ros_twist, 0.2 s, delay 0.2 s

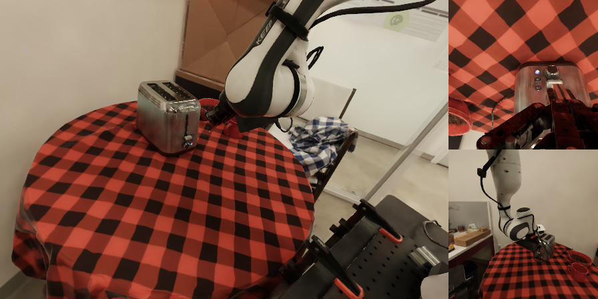R 614 34 163, 44 5 -90, -9 100 1, 0. Camera 177 411 487, 57 -60 -56, -59 -77 23

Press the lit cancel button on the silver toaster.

twist: {linear: {x: -0.001, y: 0.003, z: 0.000}, angular: {x: 0.00, y: 0.00, z: 0.00}}
gripper: {position: 0.000}
